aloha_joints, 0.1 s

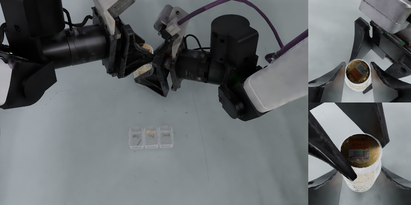R joints 25 128 54 60 -41 -9, 410 1 37, 39 90 -18, 92 -40 0, 50. L joints -26 114 59 34 38 13, 411 -4 100, 40 -88 -27, -91 -41 0, 39. Camera 96 -14 459, 48 0 -88, -6 -100 -3
[-0.453, 1.987, 1.032, 0.599, 0.658, 0.222, 0.45, 0.434, 2.230, 0.945, 1.045, -0.719, -0.155, 0.59]

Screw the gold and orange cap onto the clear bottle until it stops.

[-0.426, 2.027, 1.085, 0.496, 0.842, 0.333, 0.00, 0.406, 2.245, 1.001, 0.929, -0.903, -0.231, 0.10]
